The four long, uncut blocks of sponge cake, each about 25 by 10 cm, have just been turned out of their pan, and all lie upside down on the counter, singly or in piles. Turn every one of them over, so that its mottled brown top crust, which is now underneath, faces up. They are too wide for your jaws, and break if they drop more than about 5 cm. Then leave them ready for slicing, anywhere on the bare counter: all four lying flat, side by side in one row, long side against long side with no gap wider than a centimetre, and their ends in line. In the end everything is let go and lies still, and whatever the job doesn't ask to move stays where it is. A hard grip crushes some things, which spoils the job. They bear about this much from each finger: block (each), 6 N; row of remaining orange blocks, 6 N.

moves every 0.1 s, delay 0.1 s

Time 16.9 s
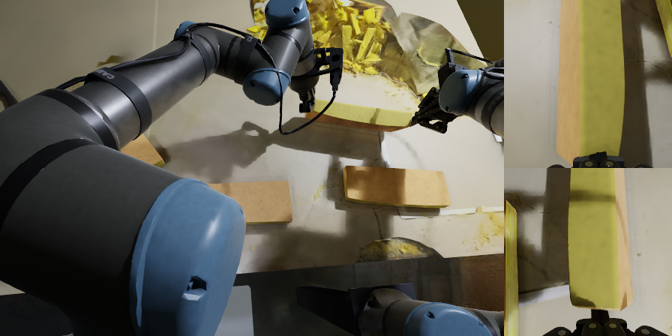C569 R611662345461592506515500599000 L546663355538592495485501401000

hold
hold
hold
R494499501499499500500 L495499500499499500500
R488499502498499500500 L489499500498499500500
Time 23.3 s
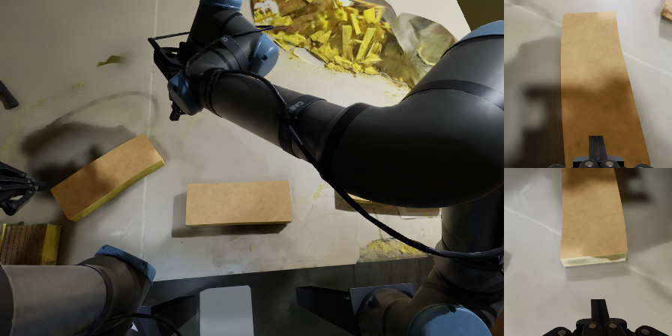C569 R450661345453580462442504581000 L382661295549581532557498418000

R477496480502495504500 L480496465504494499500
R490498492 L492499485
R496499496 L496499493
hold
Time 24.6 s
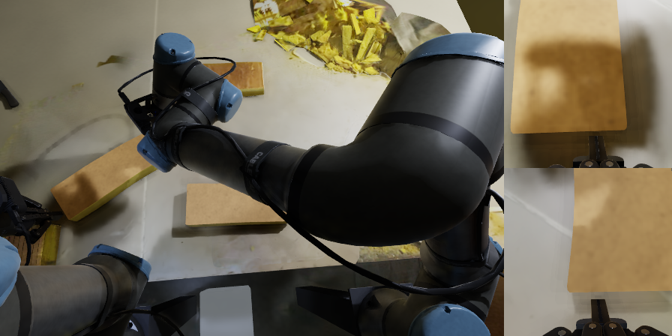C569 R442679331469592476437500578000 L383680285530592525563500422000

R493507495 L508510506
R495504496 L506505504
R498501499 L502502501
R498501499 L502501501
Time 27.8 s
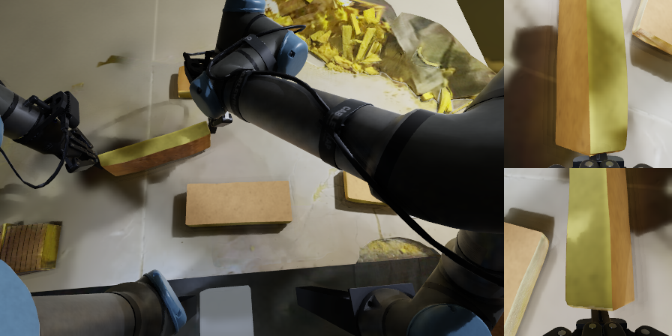C569 R480663338470586459465530589000 L416661313542590487535470411000

R573496500486514495500 L564501534486514495500
R571496500486514495500 L563503533487514494500
R569497501487514495500 L564504534486514495500
R554501511490511496500 L552508537489512495500
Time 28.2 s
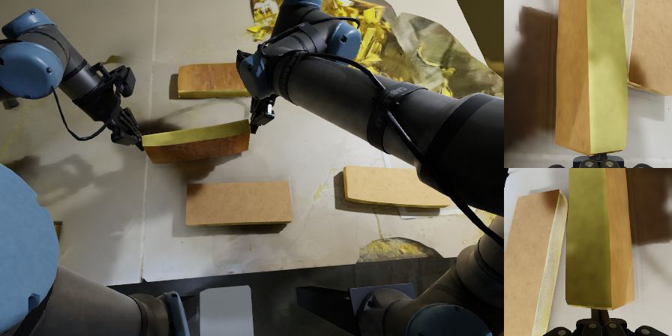C569 R507662338467580450483548586000 L439662325544582464517453413000

R541504521492509497500 L540511542491509497500
R518508538496504499500 L518513547496504498500
R507510546498502499500 L507512550
R497511552501500500500 L498511551502500499500
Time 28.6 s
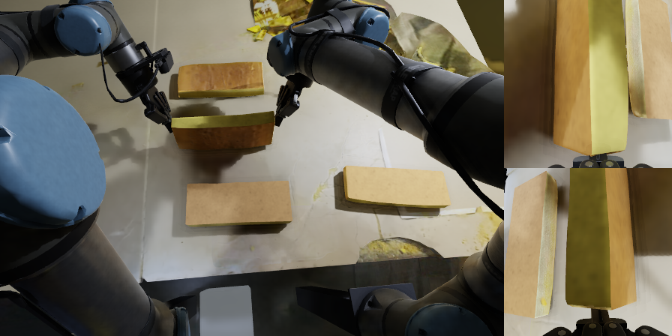C569 R520664347465576446494556583000 L452665341542577452506444417000

R497511551503501500500 L498511551503500500500
R496515548507500501500 L498514548507500500500
R496518545510500501500 L498518545509500501500
R497524539512500501500 L499524539512500500500
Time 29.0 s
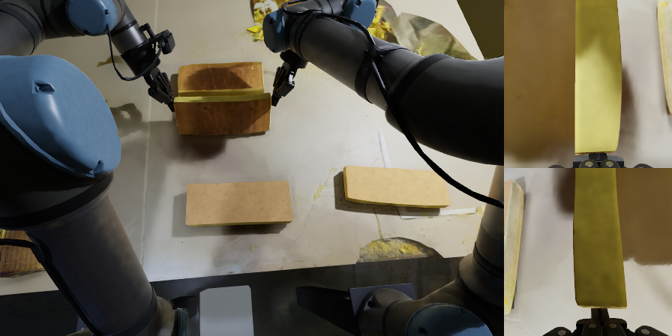C569 R519669365464579450494551586000 L450670359542580456507449414000

R497527535513500501500 L499527536513500501500
R498526528512500501500 L500526529513500500500
R498523523511500501500 L500523524511500501500
R499516517507500501500 L501515517508500500500
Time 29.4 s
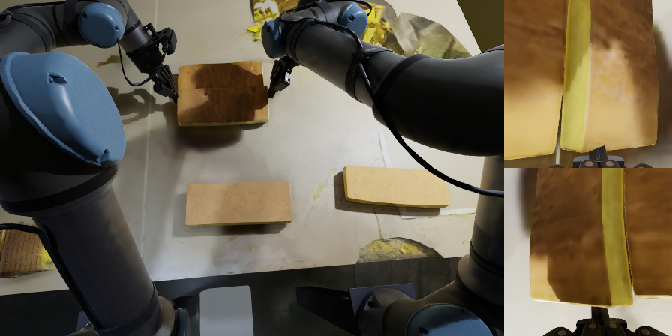C569 R518677377464586463493537593000 L449679372541586469507464407000

R499511514505500500500 L500510514505500500500
R499505509 L501505508
R500503505 L500504505
R499502502 L501502502
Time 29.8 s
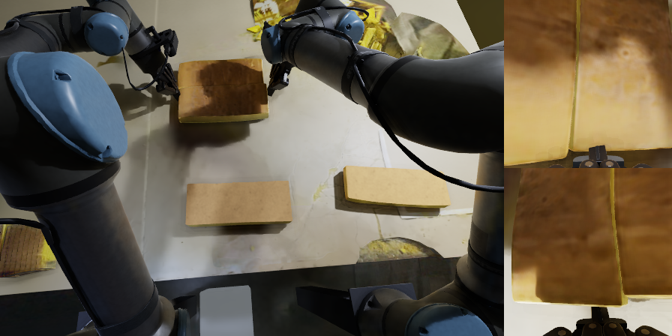C569 R518681382464588468493531595000 L449683376541588474507469405000

L501501502
hold
hold
hold
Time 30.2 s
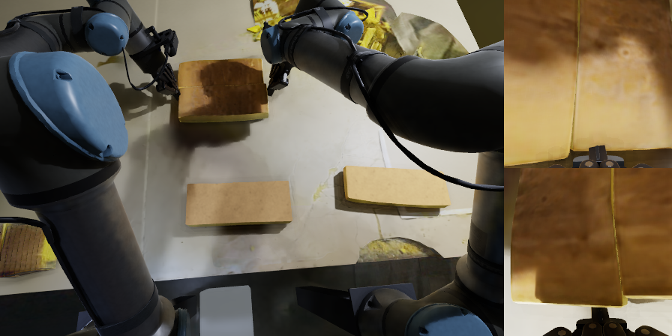C569 R518682382464588468493531595000 L449683376541588475507469405000

hold
R502499501 L499499500
R504498501 L497499500
R509488501 L492488499
R512478501 L488478499
R515469489502501502500 L488468488502500499500
R515467477503501503500 L492466477503500498500
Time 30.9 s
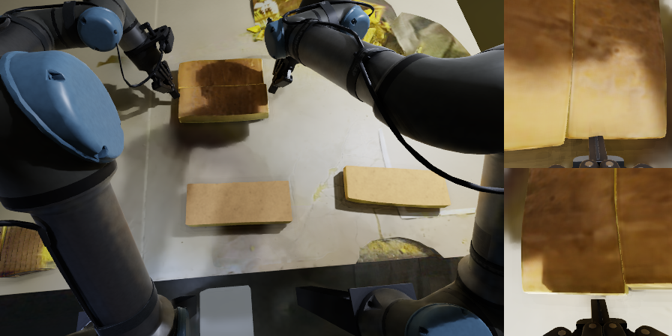C569 R521677381463588468493531595000 L447679376541587474507469405000

R515474454505501505500 L498473454505500497500
R514482441506501505500 L503481442507500496500
R515489429507502506500 L506488430508499495500
R514489429507502506500 L506488431508499494500
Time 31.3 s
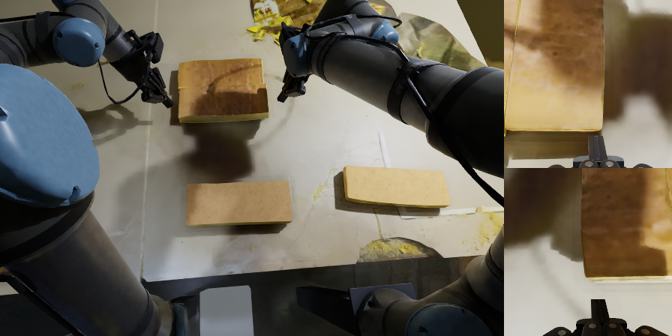C569 R526669364458587474493525597000 L446670359545587480506475403000

R514490428507502507500 L506488430508499494500
R513490428507501507500 L506488431508500494500
R513490427507501506500 L506488430508500495500
R513490428507501506500 L506489430508500495500
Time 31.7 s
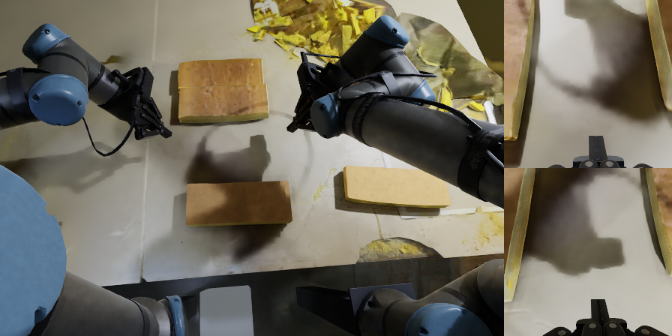C569 R531665338450585483493515599000 L449666333552585489505484401000

R513490428507502506500 L506489430508499495500
R514491428507502507500 L506489430508499494500
R513491430506502506500 L506489432508500495500
R513491432506501506500 L506490434508500495500
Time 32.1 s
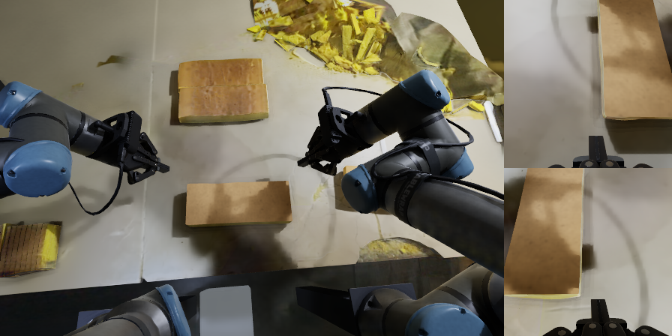C569 R535662311443582492494506600000 L451662307558582497505493400000

R509493450505501505500 L504492451506500496500
R507495465504501504500 L503495466504499497500
R503498485 L501498485
R502499493 L501499494
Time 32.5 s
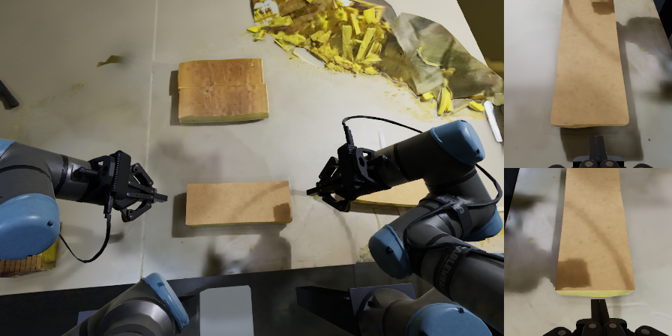C569 R538659294438579497495500600000 L453660290561579503505500400000

hold
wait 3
R498510497500500494500 L503510498500500505500
R495519493500500489500 L506519495499500510500
R489537487501500482500 L512539490499500518500
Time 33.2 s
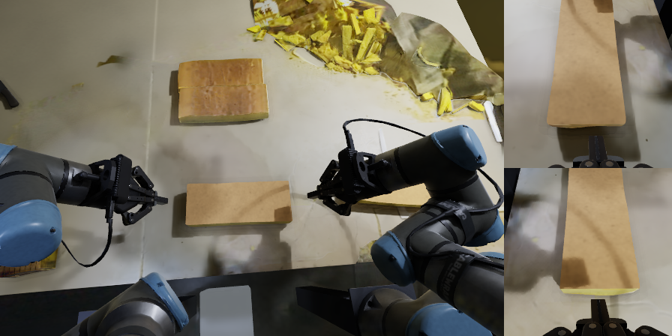C569 R538661293441581498495500600000 L453661289559581503505500400000

R487548484501500479500 L514549488499500522500
R488549488501500484500 L514551490499500517500
R492543494500500492500 L510543495499500508500
R493528499 L511529499
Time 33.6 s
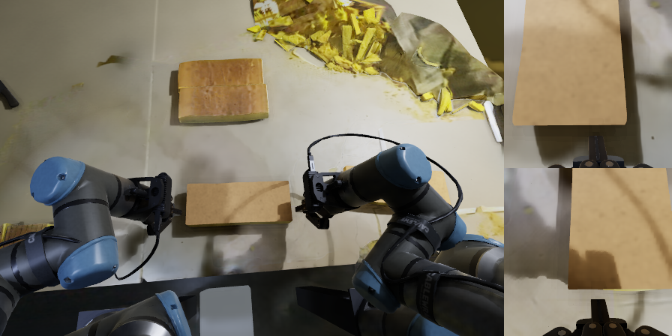C569 R534677288460592498495500600000 L458677286540592502505501400000

R491518498 L515518499
R492506499 L514506500
R494503499 L509503499
R497500500 L503500500
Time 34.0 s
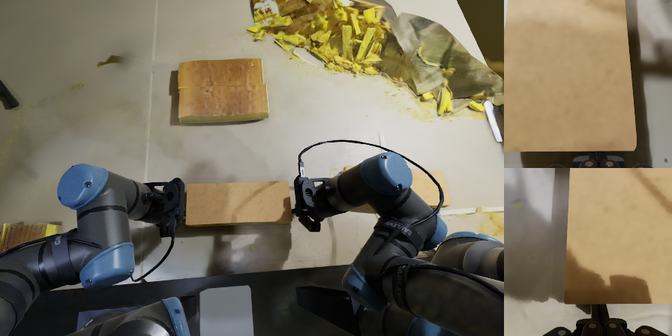C569 R531683288461592498495500600000 L462684285539592502505500400000

R498499500
hold
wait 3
R498494501 L501495500
R498489501 L501489501
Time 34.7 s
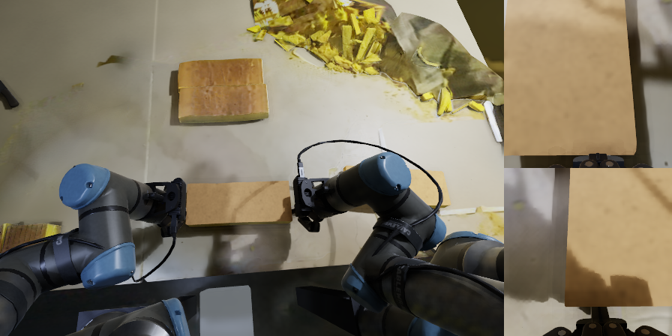C569 R531683288461592498495500600000 L463683285539592502505500400000

R498476504 L500476504
R499467507 L500467507
R498458516 L499459516
R498457522 L500458522
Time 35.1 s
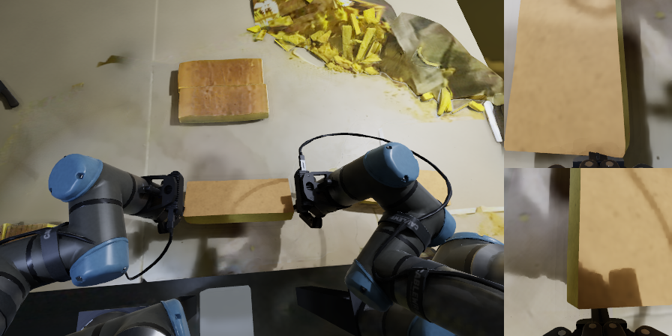C569 R531674289461592498495500600000 L463675287539592502505500400000

R498466524 L499467523
R498476520 L500477519
R499490511 L500491510
R499496505 L501496505
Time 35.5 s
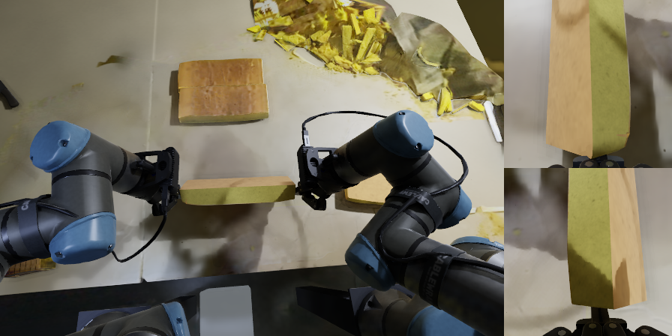C569 R530663297461592498495500600000 L462664295539592502505500400000

hold
hold
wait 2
R499499502498500500500 L499499502498500500500
R498498505496500500500 L498498504496500500500
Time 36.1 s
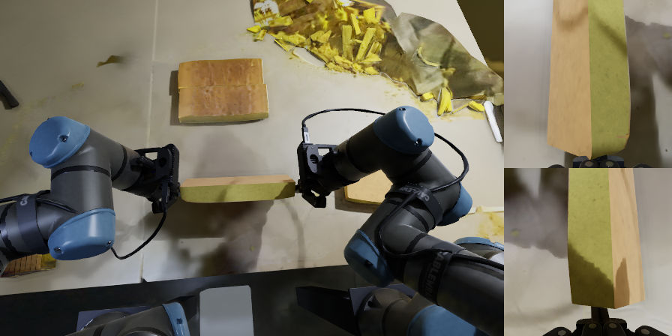C569 R530663298461592498495500600000 L462663295539592502505500400000

R494497512489499499500 L495498510489500499500
R492496517484499499500 L492498515484500499500
R489497523478499499500 L490499520478499499500
R489499524477499499500 L489500520477499499500
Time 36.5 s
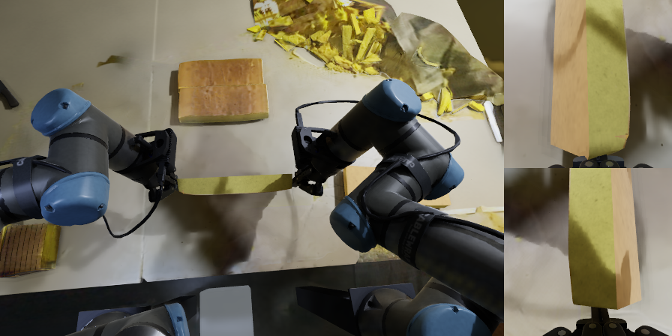C569 R528662302462591484495515599000 L460662299540591488505485401000

R488500526476499499500 L489500522476499498500
R488500525476499499500 L489500522476499498500
R489503530478499499500 L490503527478499499500
R489507534481499499500 L490507531481499499500
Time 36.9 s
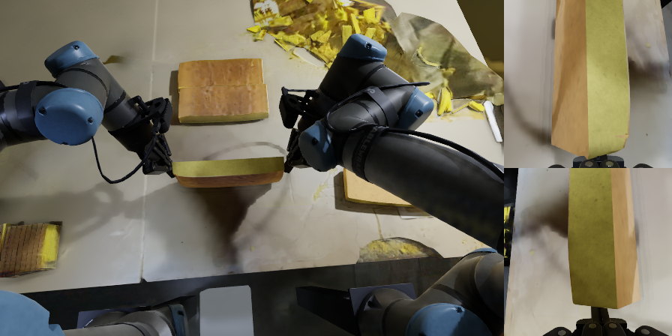C569 R524661311464583457494544590000 L456662307542583462506456410000

R492511543489500499500 L493511540489500499500
R494512549495500500500 L494512548495500499500
R496512553501500500500 L496512552500500500500
R496512553 L497512552502500500500
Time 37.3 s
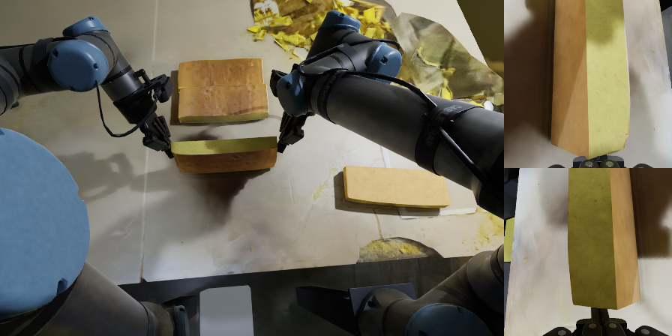C569 R521665327465577446494555583000 L453666323542577452506445417000

R496515550506500500500 L497514549506500501500
R496518548509500501500 L498518548509500501500
R497525541513500501500 L498523542512500501500
R497529537513500501500 L499528537514500500500
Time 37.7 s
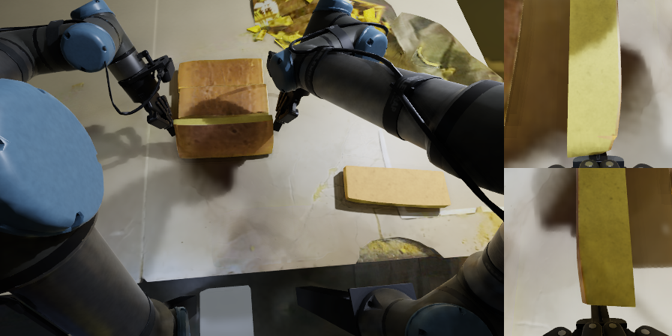C569 R520670346465581453493548587000 L452671341541581458507452413000

R498528529513500501500 L499527529513500500500
R498525525511500501500 L500525525512500500500
R498517518508500501500 L499517519508500500500
R498512516505500501500 L500512516505500500500
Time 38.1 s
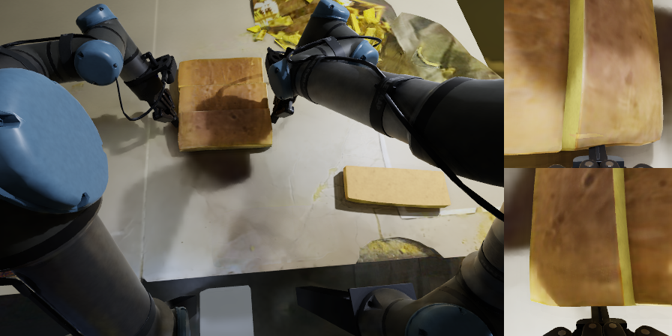C569 R519679356464587466493534594000 L451680352541587472507466406000

R499506508 L501506509
R500505505 L500504506
R500503501 L501502501
R500502501
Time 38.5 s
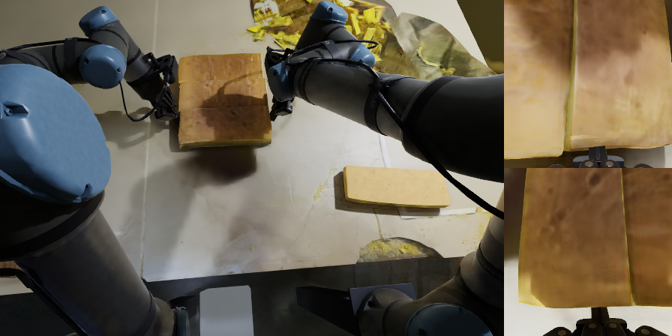C569 R519682359463588469493531595000 L451683355541588474507469405000

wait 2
R502500501 L498500500
R504500501 L496499500
R509489501 L492488500
R514479501 L488478499
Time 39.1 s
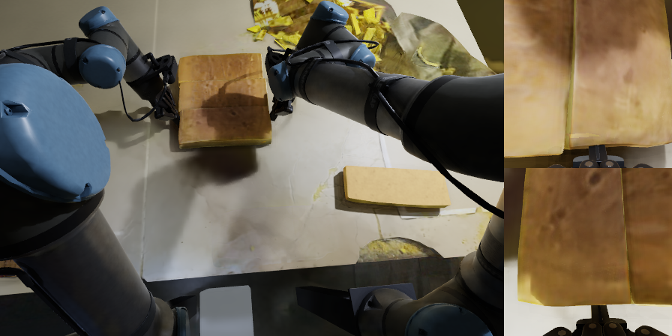C569 R520681360463587469493531595000 L451682355541587474507469405000

R525469495501501500500 L499468495502500499500
R534468490502501500500 L512467490503500499500
R551476479503502501500 L537475482504501497500
R561485473504502501500 L552484477504501497500
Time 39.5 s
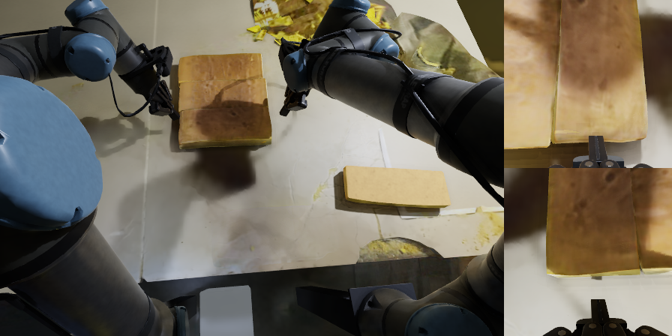C569 R529671357463588470493530595000 L452672352542587476506471405000

R569492468505503501500 L563492473505502496500
R569493467506502501500 L564492473505501496500
R570494467505502502500 L564493473505502496500
R569494467505502502500 L565493473505501496500
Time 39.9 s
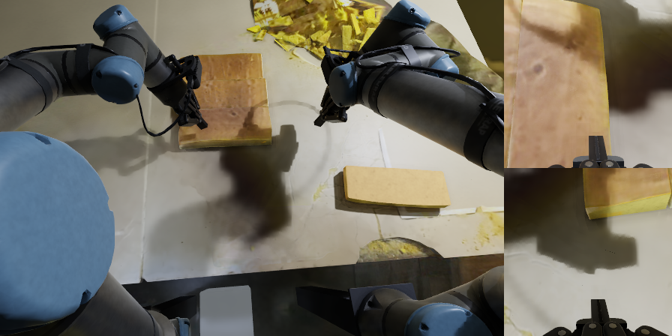C569 R553668346460589477496524597000 L474669343546586480503476403000

R569494468505503501500 L565493473506502496500
R569495467506503501500 L565493473506501496500
R570495467505502501500 L564493473506502496500
R570495467505502502500 L564493473505501496500
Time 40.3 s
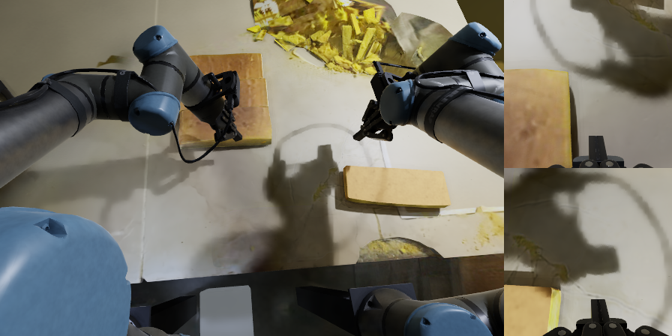C569 R578665334458589484498517599000 L498666333550585485500483402000

R569494467505502501500 L564493472505502496500
R569495466505503501500 L565493472505501496500
R569495466505503501500 L565493473505501496500
R570495466505503502500 L565493473505501496500
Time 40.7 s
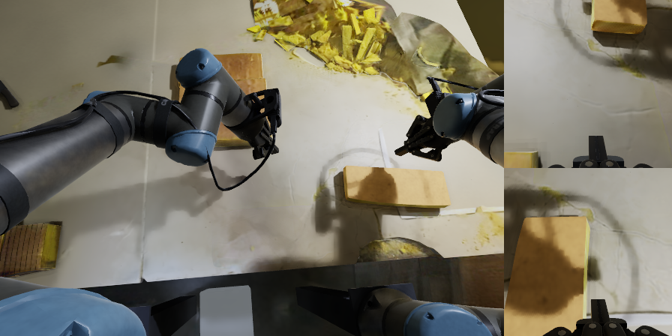C569 R603663322456589491501510599000 L522664323554583489498489401000

R569494466505502502500 L565494473505502496500
R569494466505502501500 L564495472505502496500
R567494468505502501500 L562495473505501496500
R565495469505502501500 L560494475505501496500
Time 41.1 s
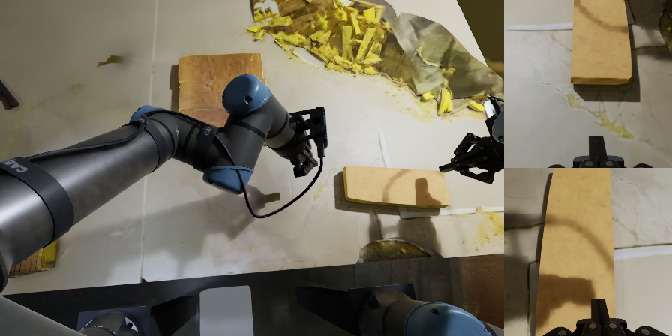C569 R628661309454589498504504600000 L546661312559581494495496400000

R548497476503502501500 L545496482504501497500
R534498483 L531498488
R515500492 L513499495
R507500496 L506500498
